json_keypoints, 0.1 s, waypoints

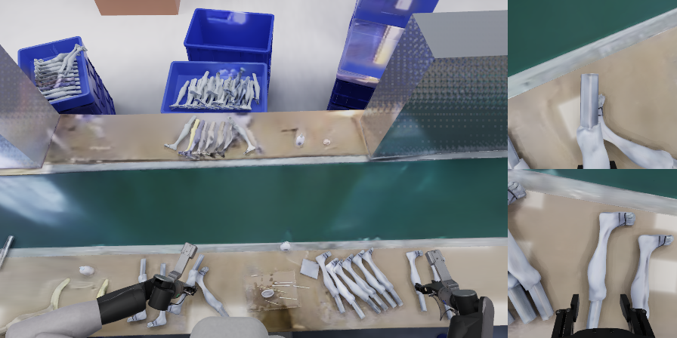R 248 -680 105, 34 -10 -93, 11 -98 15, 51. L 266 201 84, 18 -13 -97, -38 -92 5, 32. Camera 78 -29 1309, 49 -2 -87, -3 -100 1
{"right": {"points": [207.0, -667.9, 216.7, 244.4, -645.0, 99.4, 252.0, -715.2, 109.8]}, "left": {"points": [243.8, 217.4, 200.9, 255.9, 177.2, 85.5, 276.0, 225.2, 82.6]}}

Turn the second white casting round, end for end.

{"right": {"points": [207.2, -667.5, 216.2, 244.4, -644.7, 98.9, 251.9, -714.7, 109.3]}, "left": {"points": [228.5, 216.3, 191.5, 245.9, 208.5, 72.6, 243.8, 228.4, 72.7]}}
